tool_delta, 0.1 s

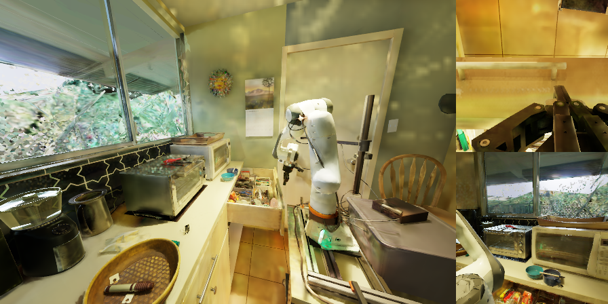R 456 534 1092, -14 99 4, -26 1 -97, 0. Camera 733, -1 22 98, 100 3 0

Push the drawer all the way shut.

R491499529499505499500
